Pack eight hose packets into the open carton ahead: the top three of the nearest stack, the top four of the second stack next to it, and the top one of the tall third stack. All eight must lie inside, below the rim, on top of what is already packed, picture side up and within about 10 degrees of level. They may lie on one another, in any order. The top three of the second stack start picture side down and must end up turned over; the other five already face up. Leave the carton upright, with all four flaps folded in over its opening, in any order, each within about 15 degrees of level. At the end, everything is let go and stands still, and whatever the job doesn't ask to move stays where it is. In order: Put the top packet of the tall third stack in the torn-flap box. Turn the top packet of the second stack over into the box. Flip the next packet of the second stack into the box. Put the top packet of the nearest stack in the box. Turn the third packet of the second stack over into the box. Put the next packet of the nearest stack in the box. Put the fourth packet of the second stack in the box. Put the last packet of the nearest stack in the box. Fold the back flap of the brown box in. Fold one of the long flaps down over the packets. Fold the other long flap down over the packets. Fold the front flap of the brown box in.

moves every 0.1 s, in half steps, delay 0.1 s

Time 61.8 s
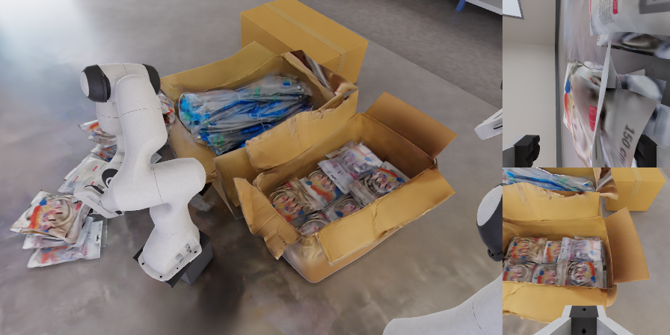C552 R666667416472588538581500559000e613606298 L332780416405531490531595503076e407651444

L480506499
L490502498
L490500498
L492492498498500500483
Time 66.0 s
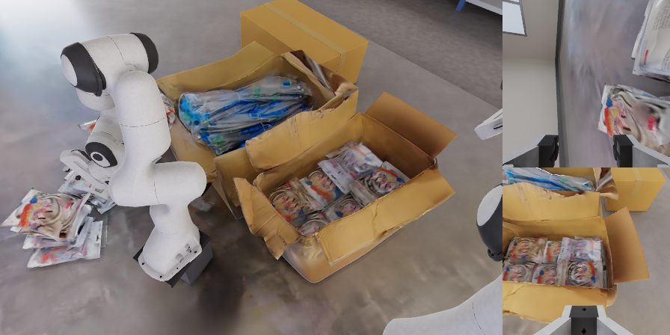C552 R666667416472588538581500559000e613606298 L335742428406535500535594501056e420614416

L500514494500498496522
L500516494500496496500
L500516492500496496500
L502518494500496494500
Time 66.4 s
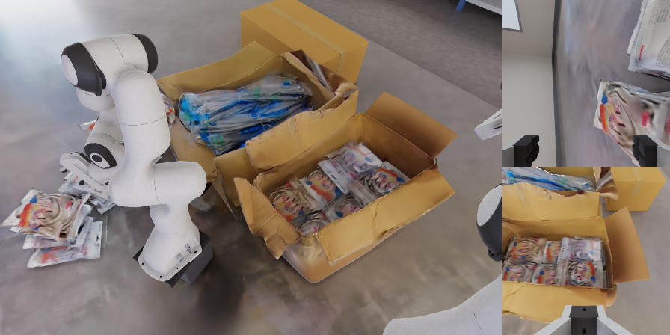C552 R666667416472588538581500559000e613606298 L335745426407537498537593501077e420615418

L500518492502496494500
L498518492
L500520492500498496500
L502522492500498494500
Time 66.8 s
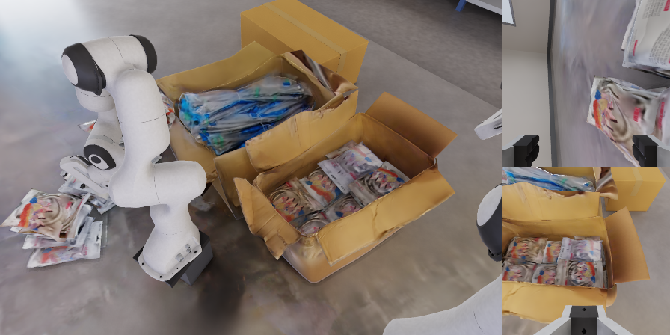C552 R666667416472588538581500559000e613606298 L335748424409540496540591502077e418617420

L500520492500496494500
L498516490500496496500
L502518494500496496500
L502516494502496496500
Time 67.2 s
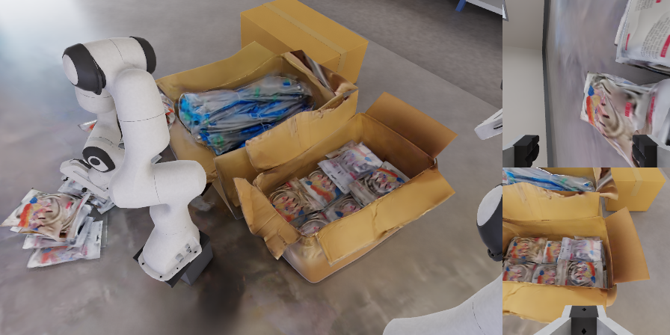C552 R666667416472588538581500559000e613606298 L335752422410544493544590503077e417619422

L500514494502496496500
L500512494
L500512496500498496500
L500510498
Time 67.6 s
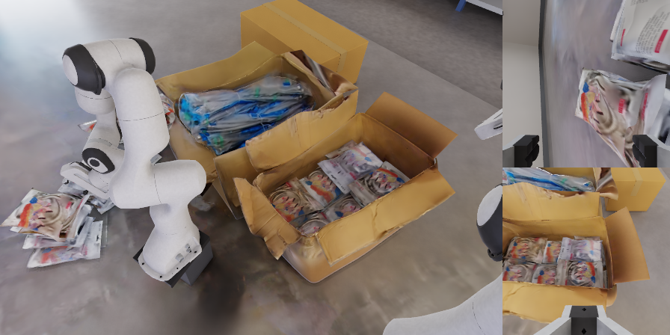C552 R666667416472588538581500559000e613606298 L336754421412546491546589504077e416621424

L500506498
hold
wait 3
L498510500500502502500
L498518500500502504500
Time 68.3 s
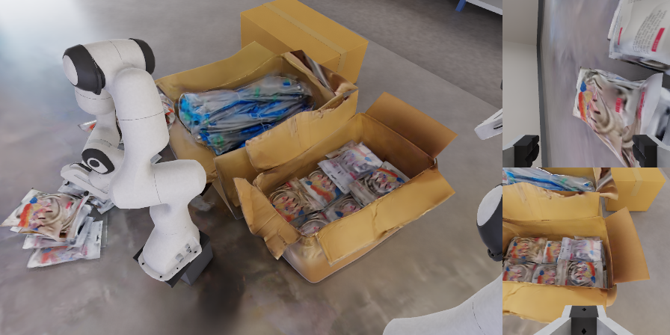C552 R666667416472588538581500559000e613606298 L336756421412547491547588504077e415623425

L496544502498504510500
L496562504499508516500
L494582504499510520500
L492586502501510520500
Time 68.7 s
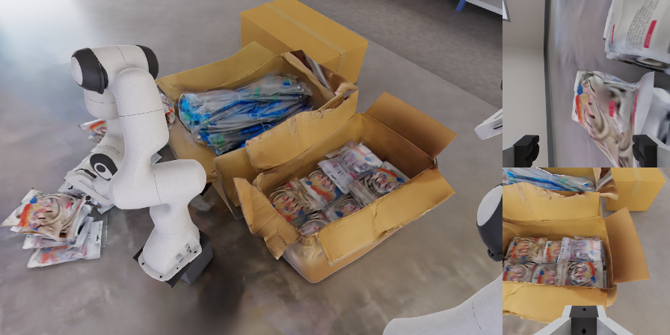C552 R666667416472588538581500559000e613606298 L335765421408540494540592501077e413632434

L474564503501504514500
L460544502500502508500
L454520502
L460512500
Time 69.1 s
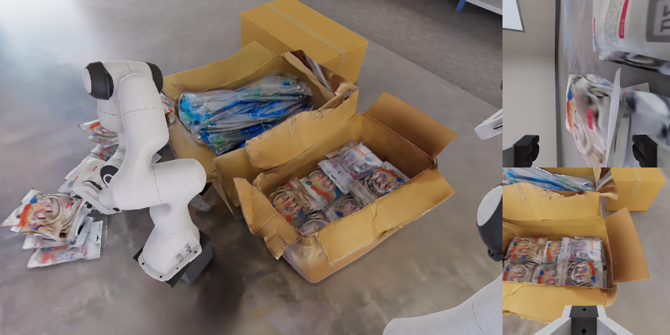C552 R666667416472588538581500559000e613606298 L330777421405531498531595500077e410650444

L470510499
L472508501
L474508501
L472508499
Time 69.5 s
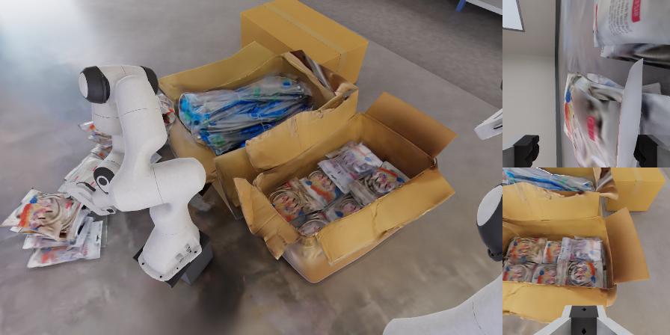C552 R666667416472588538581500559000e613606298 L323780421405531498531595500077e405653444

L476506501
L478506501
L488504501
L492502500
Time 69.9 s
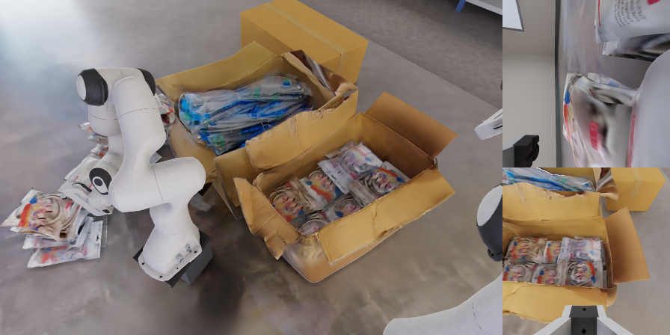C552 R666667416472588538581500559000e613606298 L320780421405531498531595501077e404654443

L494494500500500500482
L494486500500500500482
L492476500500500500472
L494472500500500500490
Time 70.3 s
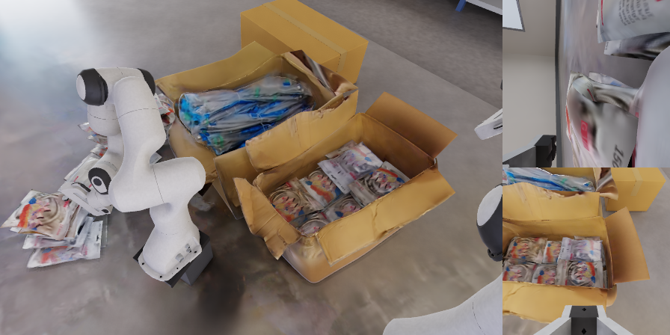C552 R666667416472588538581500559000e613606298 L319779421405531498531595501049e404653443

L492474500498500500471
L490478500498502500490
L492486500500502500471
L494490500500500500489
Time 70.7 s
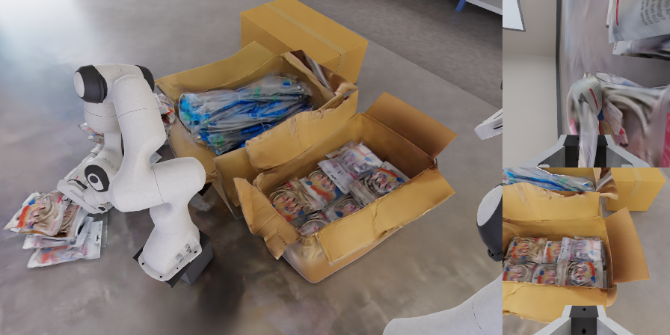C552 R666667416472588538581500559000e613606298 L318775421405530498530595500009e404650442

L498494500500500500494
L498494500500500500494
L496484500500500500494
L496474500
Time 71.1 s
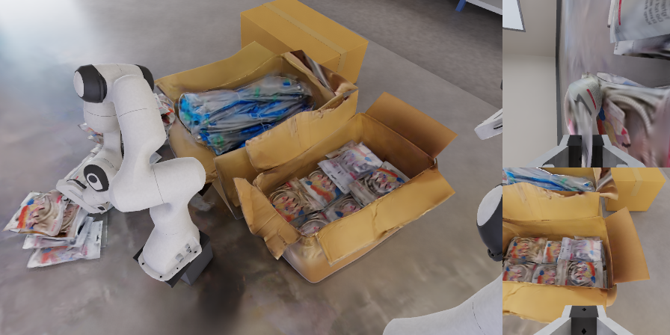C552 R666667416472588538581500559000e613606298 L318774421405531498531595501006e404649441

L494456500
L494446500
L494432500
L496422500
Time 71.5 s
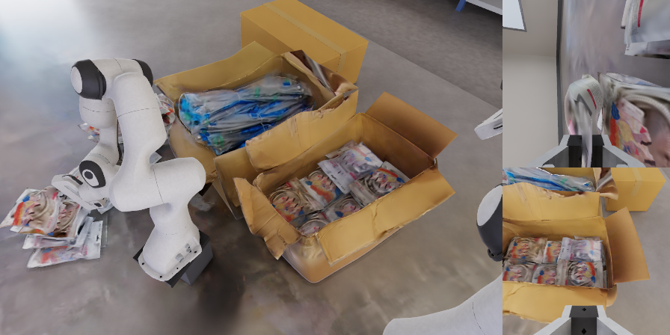C552 R666667416472588538581500559000e613606298 L316766421405531498531595501006e406642438

L509418512498504498494
L521420521498506496494e531418442
L536428532500510496494e537420438
L540430532500512496494
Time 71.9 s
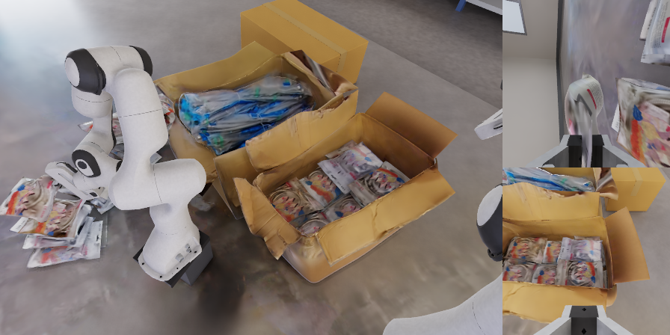C552 R666667416472588538581500559000e613606298 L319751424405532501532595499006e412628429

L542438534500514496494
L544444538500514496494
L540454536500512496494
L537460530500510496494
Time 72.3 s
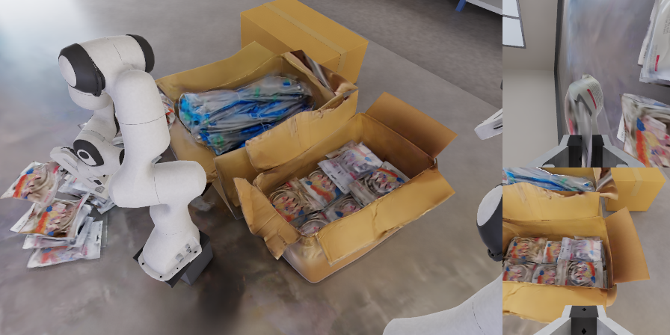C552 R666667416472588538581500559000e613606298 L328740432407535510535594496006e418615416

L525472519498508498494
L519480513498506498494
L506492506
L502494504
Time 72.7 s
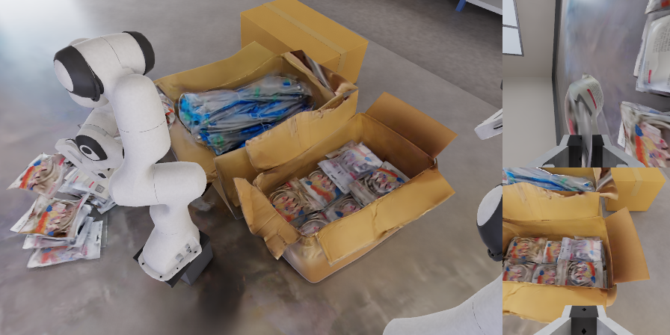C552 R666667416472588538581500559000e613606298 L333735436408538514537593494006e421610408

L498496500
L498496500
hold
hold
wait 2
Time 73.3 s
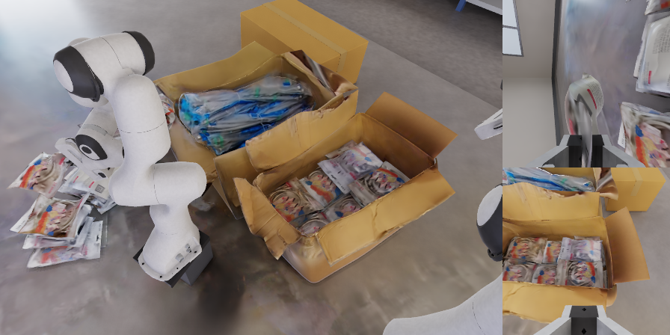C552 R666667416472588538581500559000e613606298 L333735436408538514537593494006e421610408

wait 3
L510498506500504500494
L519494513500506500494
L541484530500512498494
L554476542500516498494
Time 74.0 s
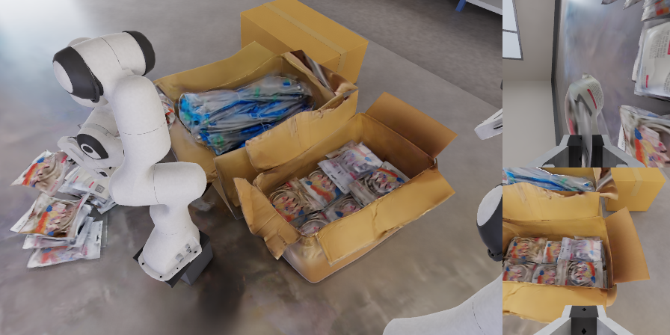C552 R666667416472588538581500559000e613606298 L337733440409538519537592491006e423608403

L575468553500520498494
L583464556500524498494
L599458563502528496494
L605454567502528496494
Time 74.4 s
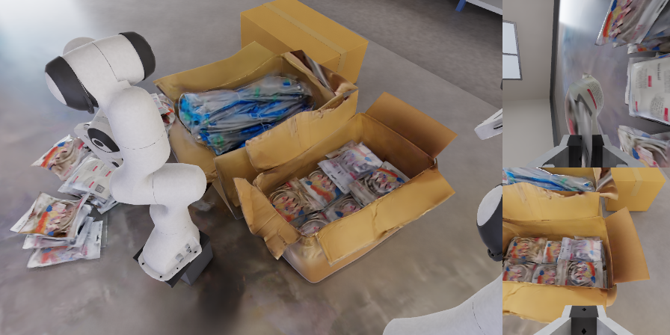C552 R666667416472588538581500559000e613606298 L354726452416540535537592485006e426604389

L615452567504532496494
L621448570504534496494
L633446568504536496494
L633442564506536496494
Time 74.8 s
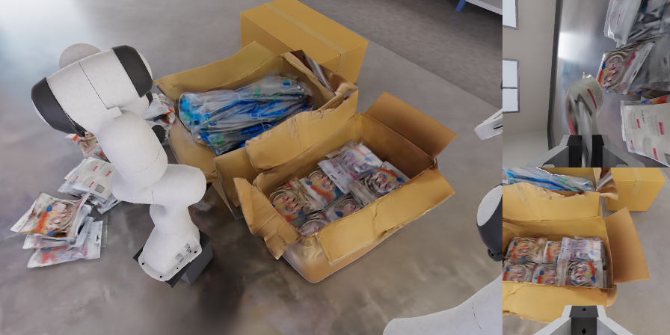C552 R666667416472588538581500559000e613606298 L377717466427542554536591479006e428602373

L641442558506538496495
L643442553506538496495
L648440543508538498495
L650440537510538498495
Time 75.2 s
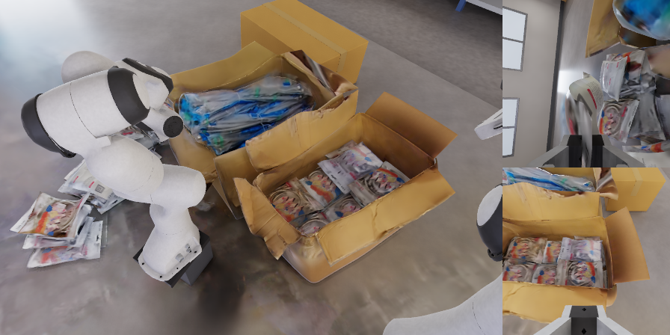C552 R666667416472588538581500559000e613606298 L407704478447541575532591473006e428603360

L655442523510538498495
L653442517510538498495
L654442507510540500495
L656444499510540500495
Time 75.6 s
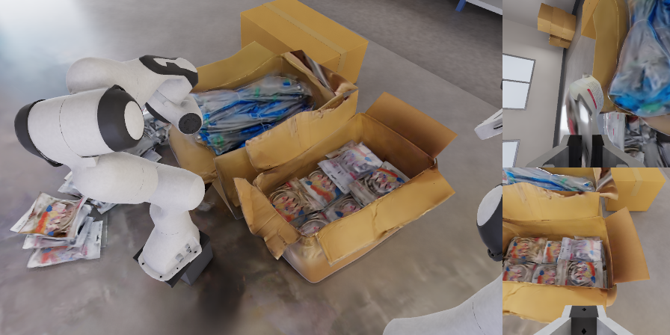C552 R666667416472588538581500559000e613606298 L440692483473535590525592471006e427606352

L658446489510538500495
L659448483512538499495
L659452477512538501495
L659456473512538501495
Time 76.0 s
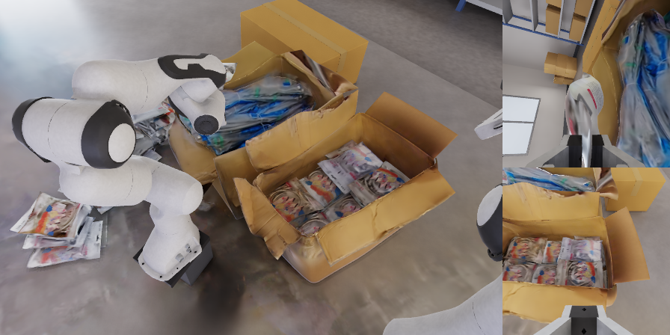C552 R666667416472588538581500559000e613606298 L473681480501528596516595473006e424607351

L659462467510536502495
L661468465510536502495
L658476459510534504495e518484549
L656480457512534503495e527484555
